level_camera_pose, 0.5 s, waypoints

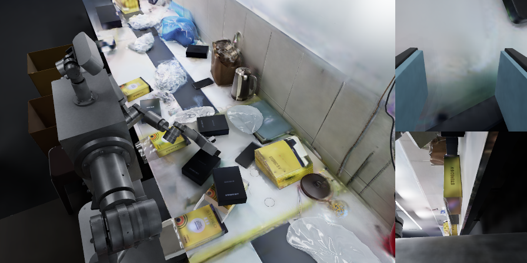R -227 1078 516, 41 7 91, -2 100 -7, 81. L 88 1055 832, 64 77 8, 46 -29 -84, 40. Camera 1106, 0 74 68, 100 1 0
R443769379541507591498600493081 L522764458564577508546471416040

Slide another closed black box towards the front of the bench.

R443770379541507591498600493082 L504764442557582496534472410040
